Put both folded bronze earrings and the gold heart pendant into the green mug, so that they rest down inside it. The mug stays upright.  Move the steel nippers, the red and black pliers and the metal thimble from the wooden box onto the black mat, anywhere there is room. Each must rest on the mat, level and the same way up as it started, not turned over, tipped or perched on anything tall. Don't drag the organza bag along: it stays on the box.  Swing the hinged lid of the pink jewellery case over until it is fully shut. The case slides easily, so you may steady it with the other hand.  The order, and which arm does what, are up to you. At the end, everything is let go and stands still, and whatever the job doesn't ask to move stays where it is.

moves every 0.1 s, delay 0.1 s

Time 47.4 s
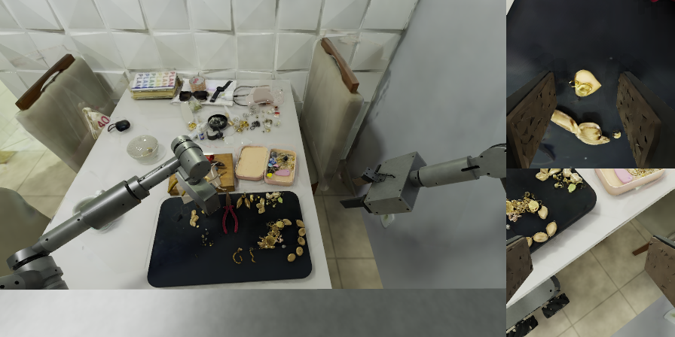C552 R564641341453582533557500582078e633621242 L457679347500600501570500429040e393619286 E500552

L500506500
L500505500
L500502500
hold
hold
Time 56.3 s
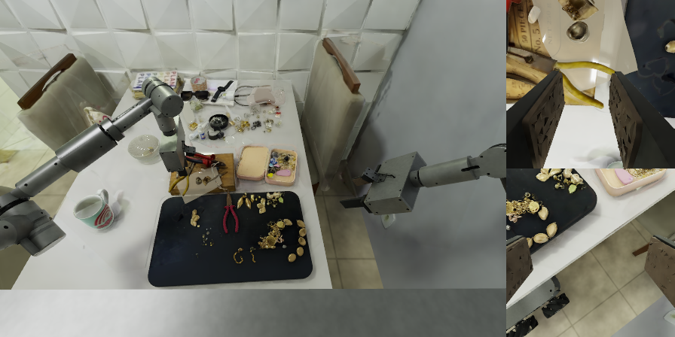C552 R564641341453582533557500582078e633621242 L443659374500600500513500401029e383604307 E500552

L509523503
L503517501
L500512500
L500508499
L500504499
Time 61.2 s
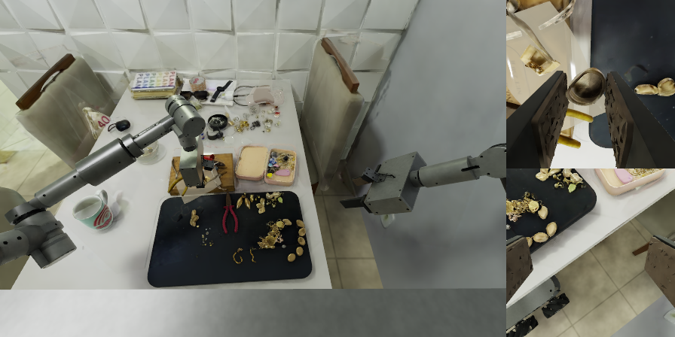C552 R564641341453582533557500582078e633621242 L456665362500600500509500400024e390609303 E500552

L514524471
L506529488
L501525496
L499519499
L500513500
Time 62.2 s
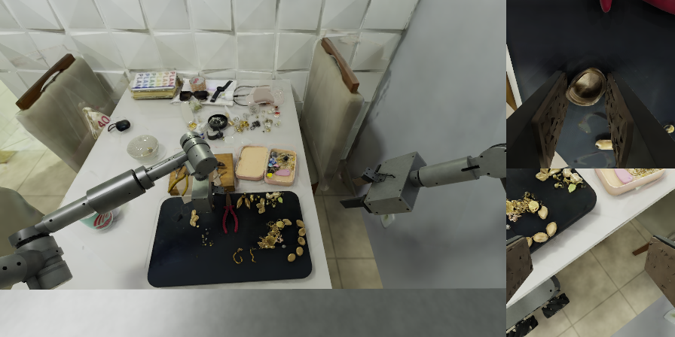C552 R564641341453582533557500582078e633621242 L461680352500600500508500400024e392615295 E500552

hold
hold
L500500500500500500514
L500500500500500500514
L500501500500500500505
hold
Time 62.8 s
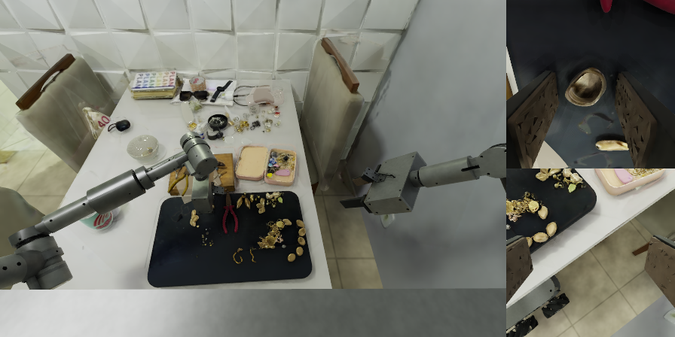C552 R564641341453582533557500582078e633621242 L461680352500600500508500400038e392615295 E500552

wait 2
L500489500
L500478500
L500467502
L500458503
L494464523500505500500
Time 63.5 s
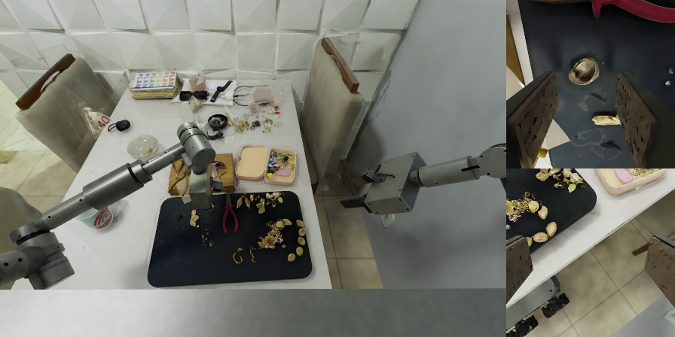C552 R564641341453582533557500582078e633621242 L461670351500600500508500400038e392613298 E500552

L489472541500510500500
L487479552501510500500
L487485556500511500500
L486486557500511500500
L486485557501511500500
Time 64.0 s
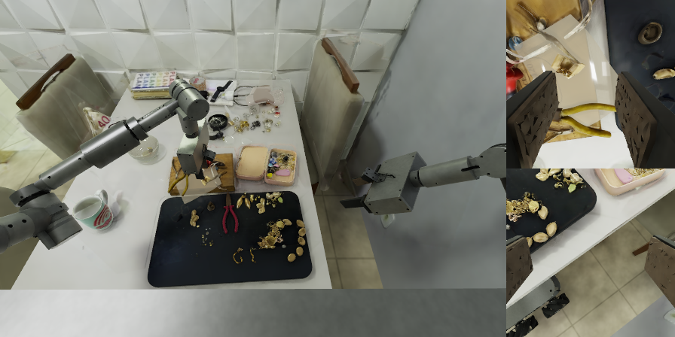C552 R564641341453582533557500582078e633621242 L455658374499600499489499401038e393601312 E500552

L487489552501510500500
L489493548501509500500
L492507532500506500500
L497519515
L500519506
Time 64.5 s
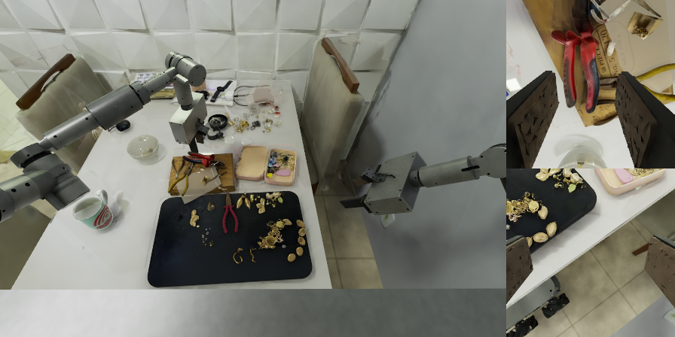C552 R564641341453582533557500582078e633621242 L449657398500600500473500404038e397588324 E500552

L501514501
L500510500
L500506500
L500503500
hold
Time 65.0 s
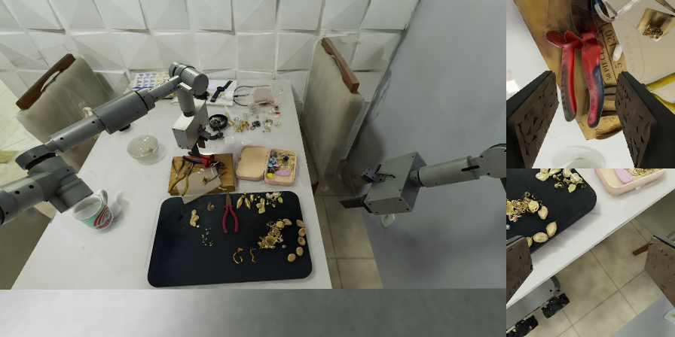C552 R564641341453582533557500582078e633621242 L449663398500600500473500404038e399589323 E500552

hold
hold
L500511503500500500519
L500521505500499500520
L501521504500499500505
L501519503
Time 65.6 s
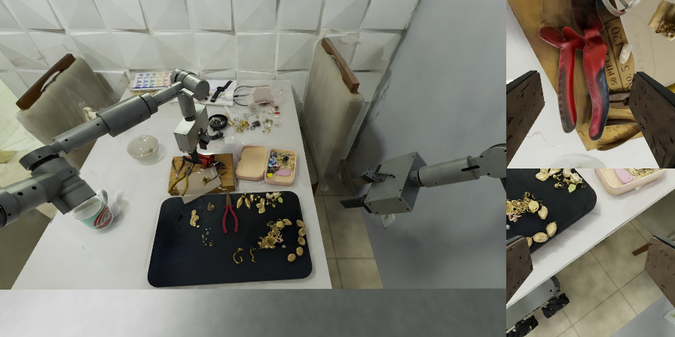C552 R564641341453582533557500582078e633621242 L448669399500600499474499403057e400589323 E500552

L501515501
L501512500
L500509500
L500507499
L500505500
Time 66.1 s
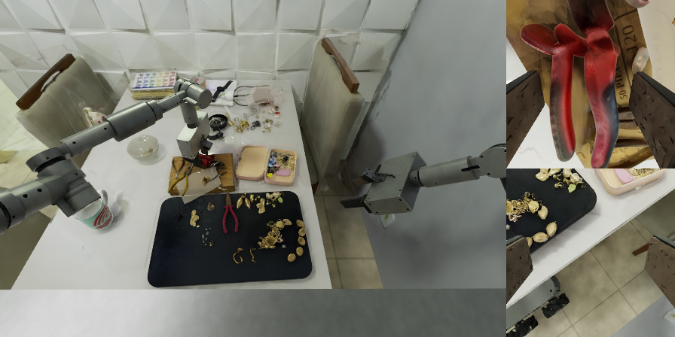C552 R564641341453582533557500582078e633621242 L449676400500600499474499403057e403590322 E500552

L500504500
L500502500
hold
hold
hold
L500501500500499500493
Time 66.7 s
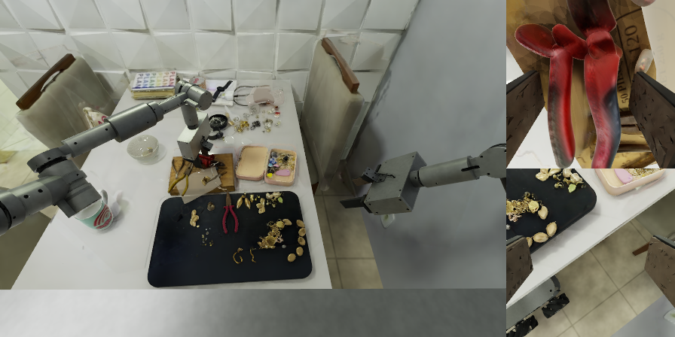C552 R564641341453582533557500582078e633621242 L449677400500600499474499403057e404590322 E500552

L500501500500499500493
L500501500500500500486
L500501500500500500486
L501500500500500500486
L500500500500500500493
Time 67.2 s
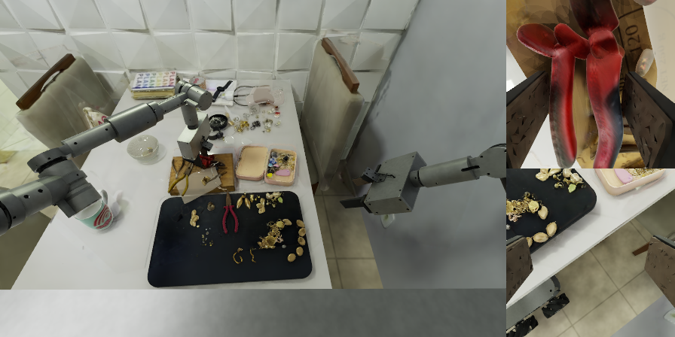C552 R564641341453582533557500582078e633621242 L448677400500600499475499403046e403590322 E500552

L500501500500500500493
L499495500500500500493
L499488501
L499487501
L499492502
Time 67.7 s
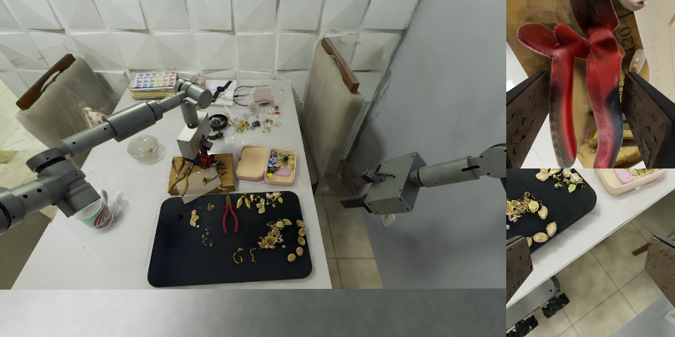C552 R564641341453582533557500582078e633621242 L449675399500600499474499403046e403590322 E500552

L499492501
L499488501
L498486502
L499490502
L499490501
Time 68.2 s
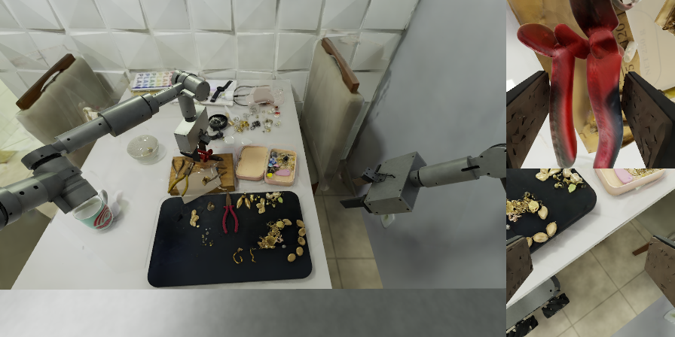C552 R564641341453582533557500582078e633621242 L448669400500600499474499403046e401589323 E500552

L499487501
L498488502
L499494501
hold
hold
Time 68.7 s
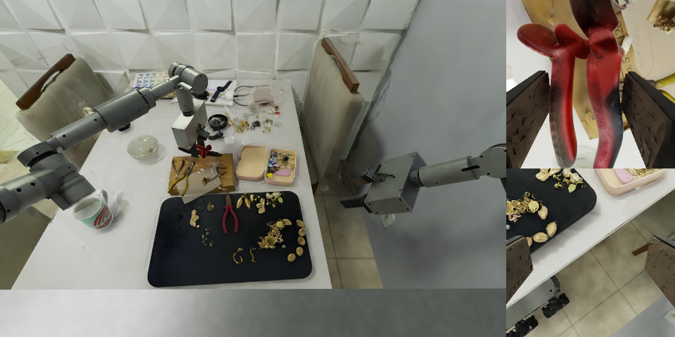C552 R564641341453582533557500582078e633621242 L447664401500600499474499403046e399588324 E500552

hold
L501496488
L501492476
L501493461500499500490
L501494450
L501499441500496500490
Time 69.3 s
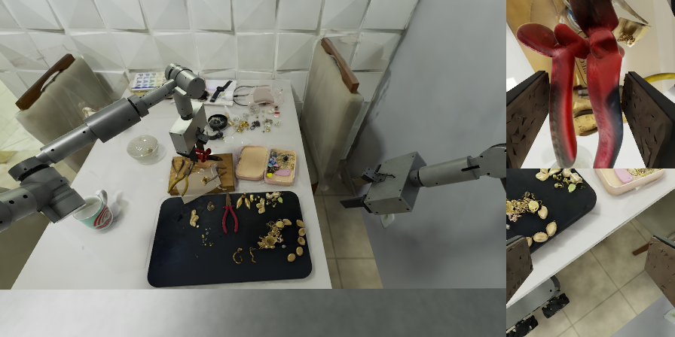C552 R564641341453582533557500582078e633621242 L449659389500600500475500403046e393595318 E500552

L500504436499494500490
L501505434499494500490
L502504434500494500490
L502505434499494500490
L502505435499494500490
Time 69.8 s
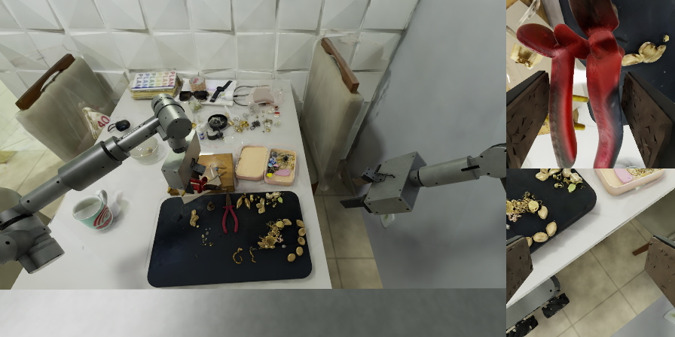C552 R564641341453582533557500582078e633621242 L450659355500600501487501401046e384610300 E500552

L502504435500494500490
L502504434499494500490
L502504434499494500490
L503503434500494500490
L502511442499495500490
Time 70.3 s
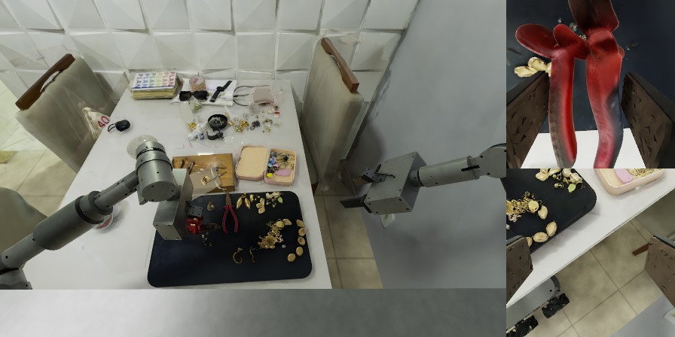C552 R564641341453582533557500582078e633621242 L452660321500600501499501400046e381620278 E500552

L500520448499496500490
L500527470e491505467
L499534488e492502479
L498528496
L499520498
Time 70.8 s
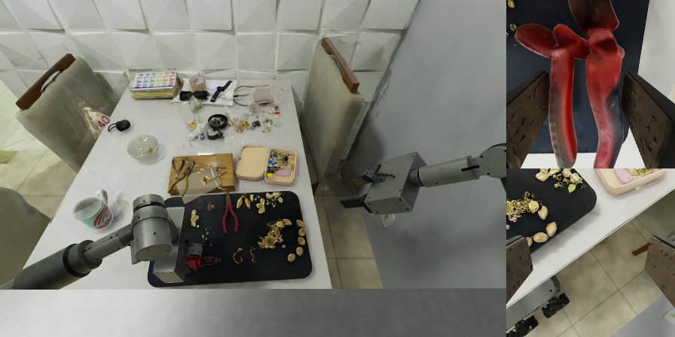C552 R564641341453582533557500582078e633621242 L453672303500600500504500400046e377623262 E500552

L500514500
L500510500
L499507500
L499505500
L500503500
